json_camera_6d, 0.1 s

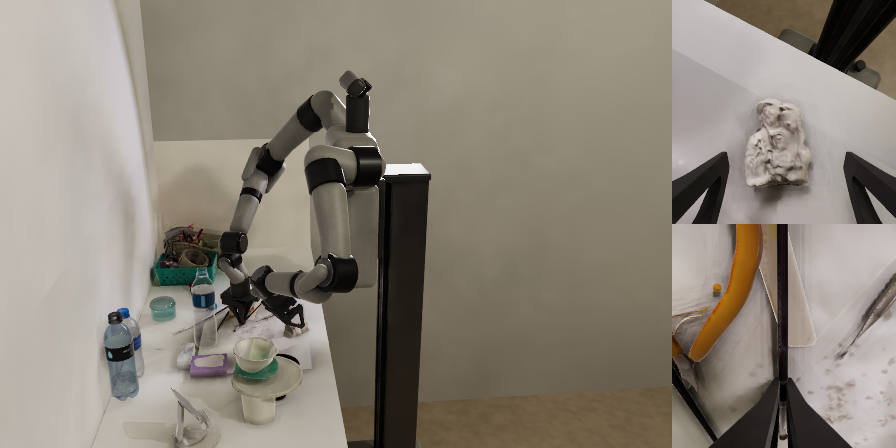R -274 284 1913, 1 94 34, 93 12 -34, 4. L -119 271 1850, 47 66 58, 57 27 -77, 73. Base. Camera 935, 0 -94 -34
{"right": {"position": [-0.274, 0.284, 1.913], "rotation": [0.364, -0.321, 0.874, 0.932, 0.116, -0.345], "gripper": 0.004}, "left": {"position": [-0.119, 0.271, 1.850], "rotation": [0.673, -0.696, 0.250, 0.571, 0.274, -0.773], "gripper": 0.073}, "base": [0.000, 0.000, 0.000]}

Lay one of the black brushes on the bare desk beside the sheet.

{"right": {"position": [-0.274, 0.284, 1.913], "rotation": [0.363, -0.321, 0.875, 0.932, 0.115, -0.344], "gripper": 0.000}, "left": {"position": [-0.119, 0.271, 1.850], "rotation": [0.673, -0.695, 0.251, 0.571, 0.274, -0.773], "gripper": 0.074}, "base": [0.000, 0.000, 0.000]}
